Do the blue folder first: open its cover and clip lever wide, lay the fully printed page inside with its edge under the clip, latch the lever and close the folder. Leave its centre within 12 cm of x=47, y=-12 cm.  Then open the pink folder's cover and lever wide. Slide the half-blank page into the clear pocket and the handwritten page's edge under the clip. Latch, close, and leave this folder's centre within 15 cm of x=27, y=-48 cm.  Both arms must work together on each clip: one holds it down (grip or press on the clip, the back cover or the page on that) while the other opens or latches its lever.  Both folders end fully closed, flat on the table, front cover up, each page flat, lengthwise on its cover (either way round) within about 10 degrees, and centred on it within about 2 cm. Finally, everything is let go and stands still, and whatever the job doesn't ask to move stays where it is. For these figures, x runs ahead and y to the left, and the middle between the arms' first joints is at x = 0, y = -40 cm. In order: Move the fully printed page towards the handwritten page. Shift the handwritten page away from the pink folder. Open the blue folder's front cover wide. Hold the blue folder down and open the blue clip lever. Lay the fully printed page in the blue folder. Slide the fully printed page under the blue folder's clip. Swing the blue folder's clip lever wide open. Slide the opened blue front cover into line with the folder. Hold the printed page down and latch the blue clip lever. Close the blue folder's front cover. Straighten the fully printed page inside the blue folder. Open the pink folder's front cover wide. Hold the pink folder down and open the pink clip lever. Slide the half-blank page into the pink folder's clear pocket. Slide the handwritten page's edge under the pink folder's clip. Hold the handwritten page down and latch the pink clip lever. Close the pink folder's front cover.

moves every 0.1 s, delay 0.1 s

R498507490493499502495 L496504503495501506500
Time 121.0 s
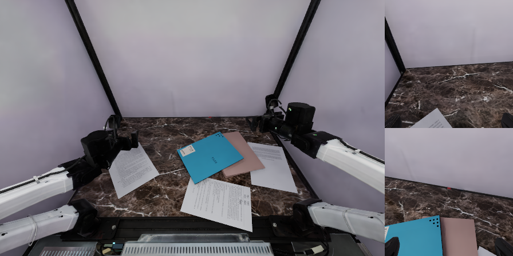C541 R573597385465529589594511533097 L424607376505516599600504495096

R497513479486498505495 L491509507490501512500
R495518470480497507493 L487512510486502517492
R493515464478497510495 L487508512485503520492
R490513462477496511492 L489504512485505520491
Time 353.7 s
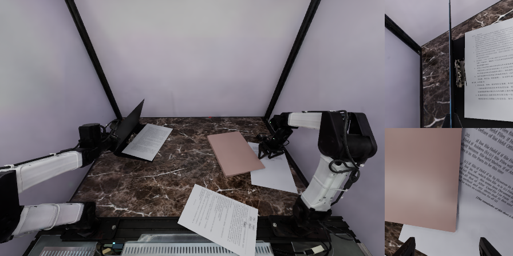C541 R597656371475596491595526518064 L398629390496547588587545480001

R494500496499501503500 L502505510510506511500
R494500496499501503500 L510509508511507514500
R495500496 L515508507512506514500
R496499498 L518503506511506510500
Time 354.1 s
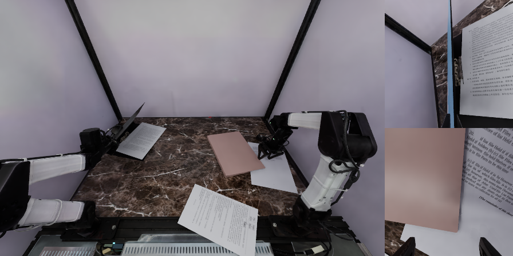C541 R597657370473596490594528518064 L394634391489543590576562480001

R497499500 L519499506511505506500
R499498501 L518495507510505503500
L520496506510505501500
L520495506509506500500
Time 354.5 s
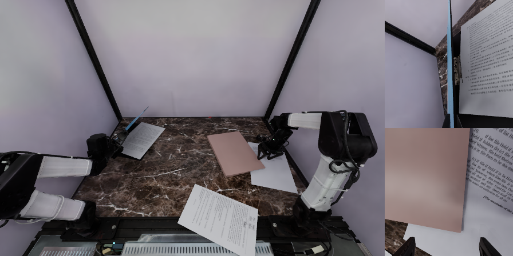C541 R596657370472595490594530517064 L396638390484538591565573481001

L520495505509506499500
L521494505509507499500
L521495505509507498500
L520493506508507496500
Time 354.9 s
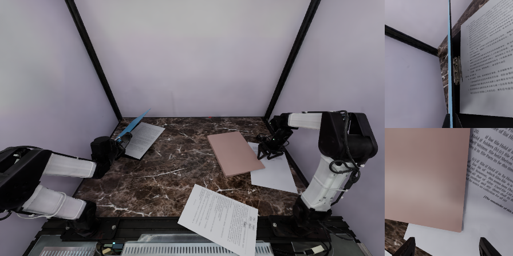C541 R596656370472595490594530517064 L398640390481535592559579482001

L518490506508507494500
L517489507508506492500
L517489506508507491500
L517490506507507491500
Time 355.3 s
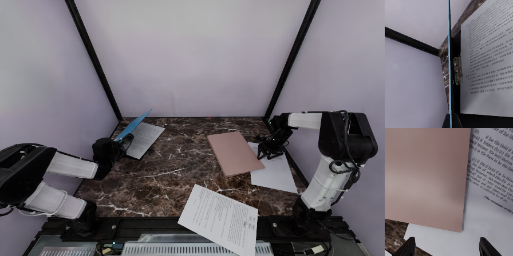C541 R596656370472595490594530517064 L398640390480534592556581483001

L517489506507507491500
L517489507507507491500
L516489506507507491500
L515489506506506492500
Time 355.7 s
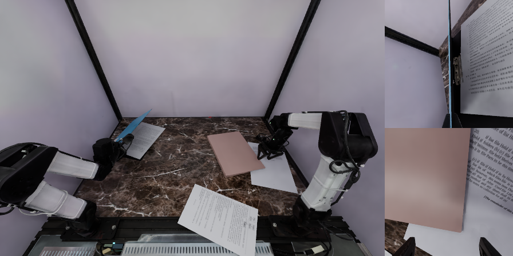C541 R596656370472595490594530517064 L399641390481534592557580483001

L513487506506506493500
L510486506506504494500
L506487506506503496500
L503488505505501497500
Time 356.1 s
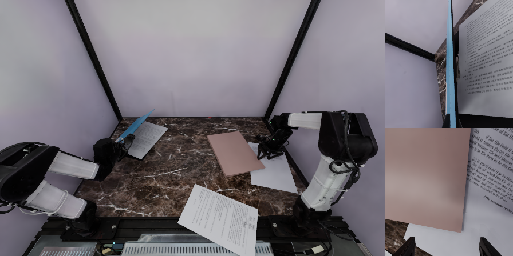C541 R596656370472595490594530517064 L402641390486533593560578481001

L501490504504500499500
L499493502
L498495502
L498496501
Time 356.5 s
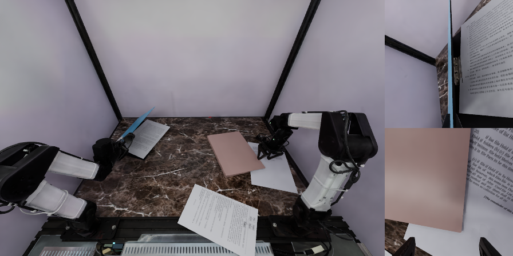C541 R596656370472595490594530517064 L403639391489531594562577483001

L498496501
L498496501
L498496501
L498497501
L498498501
L499498501
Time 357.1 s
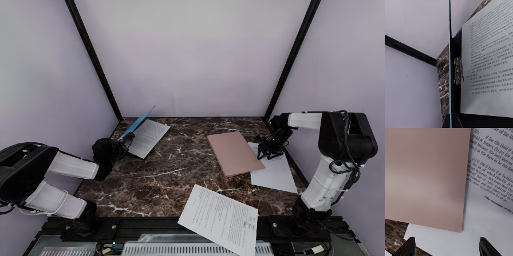C541 R596656370472595490594530517064 L403639391489530595562577483001

L499498501
L499499501
hold
hold
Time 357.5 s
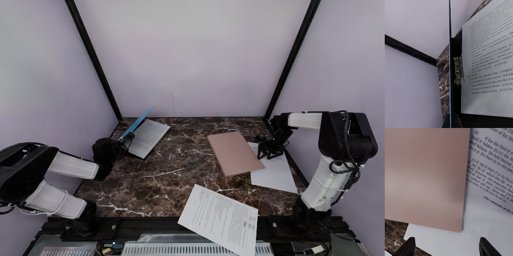C541 R596656370472595491594529517064 L403638391488530595562577483001

R498508499 L503504500499498505500
R497515498 L506509499499495510500
R496523497 L510517498500495516500
R495530493499499500500 L510521498501494520500
R496526492 L507524497502495521500
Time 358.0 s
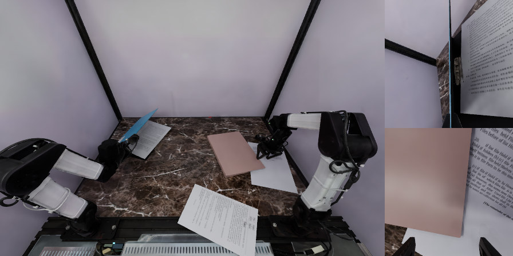C541 R595658371472596493594529519064 L407642391485530594554582483001

R498520494 L505523495502497521500
R499515495497501500500 L502521493498499519514
R500514494496501500500 L501522491492501518506
R500514492496501501500 L500521490484503516513
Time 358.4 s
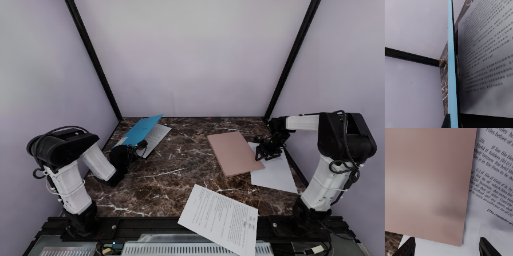C541 R594660371472596494594528520064 L412648392480525595539591484006

R500514491495501501500 L499523489479504514506
R500512491496501501500 L499523485478504511511
R500507494497501500500 L500523481479504509500
R500502498 L501525473481503508500
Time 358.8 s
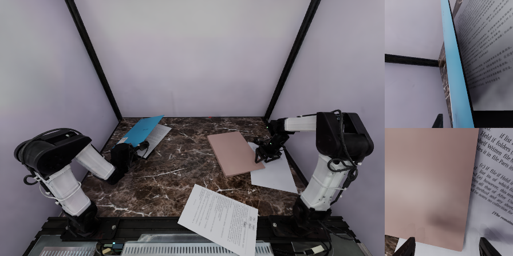C541 R594664369472596491594529519064 L413647391480530593531592477017

L502525468483503507500
L500510467486501506500
L495501466487499505500
L490504470488498505500
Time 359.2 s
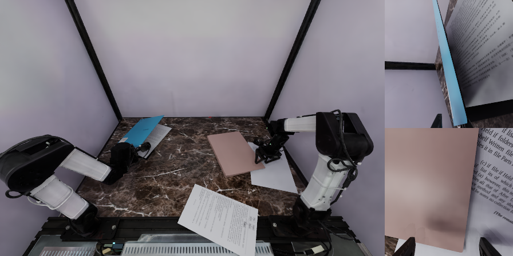C541 R594664369472596491594529518064 L417644387484535592528591471017

L488508475487497506500
L488517480485497508500
L490519483484498508500
L492511487487498506500
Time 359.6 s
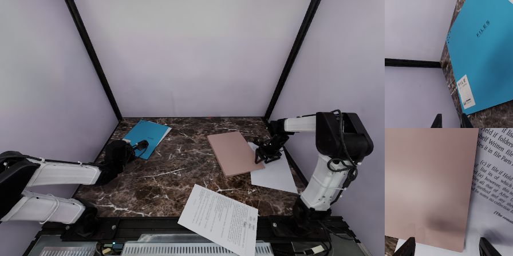C541 R594664369472596491594529518064 L416637383483534592529591471018

L492509489489498505500
L492512490489498505500
L492515489489498506500
L493515490490499505500
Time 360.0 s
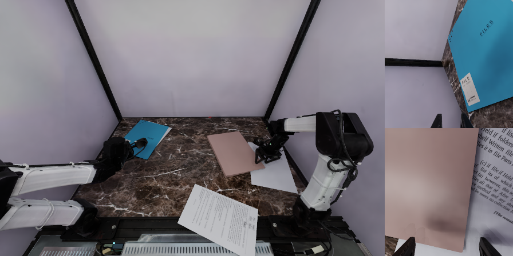C541 R594664369472596491594529518064 L416633382483536591528591469018

L493513490491499505500
L494511491491499504500
L494513492491499504500
L495516493491499504500
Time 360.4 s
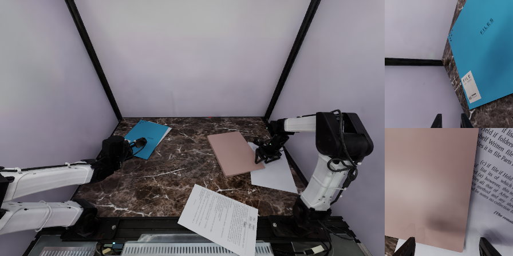C541 R594664369472596491594529518064 L416631381483537591528591468018

L494520493491499505500
L494521492491499505500
L495520493492499504500
L495520493492499504500
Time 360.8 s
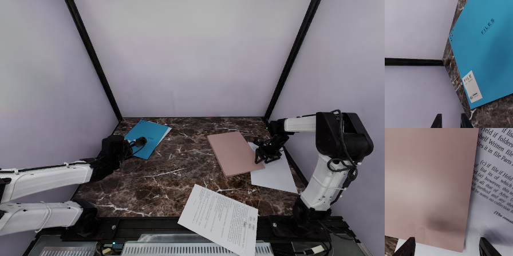C541 R594664369472596491594529518064 L415631381482538591527591468018

L495519493492499504500
L495516494493499503500
L496512495496499502500
L497507497
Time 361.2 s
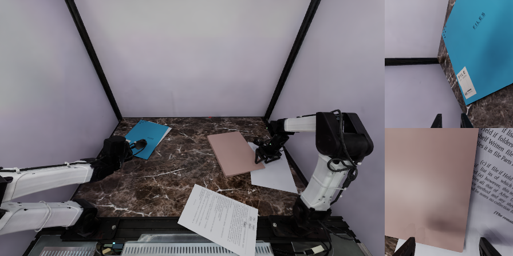C541 R594664369472596491594529518064 L415635380481542589525589463018

L498504499
L498503499
L499503499
L499502499
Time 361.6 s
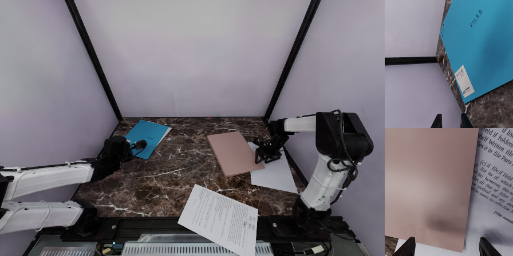C541 R594664369472596491594529518064 L414635380480543588525589462018

L499501499
hold
hold
L500498501
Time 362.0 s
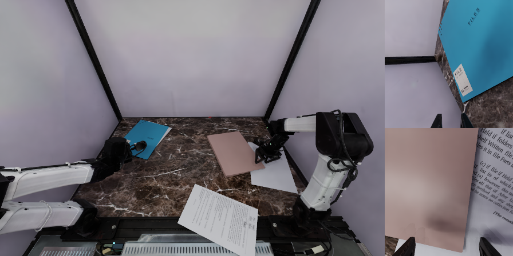C541 R594664369472596491594529518064 L414636379480544588524589461018

L500498501
hold
hold
hold
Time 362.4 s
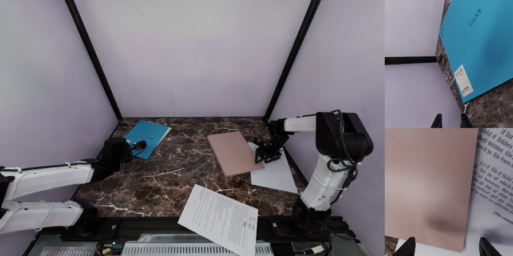C541 R594664369472596491594529518064 L414636380480543588525589462018

hold
R500503500
R500505500
R500508500
R500510499
R500512499
R500512498
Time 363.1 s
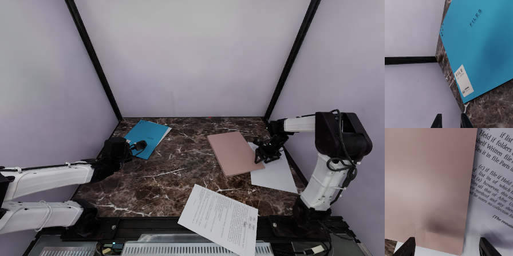C541 R594665370472596491594529518064 L414636380480543588525589462018

R500513496
R500514494
R499513494
R500500500500500500500
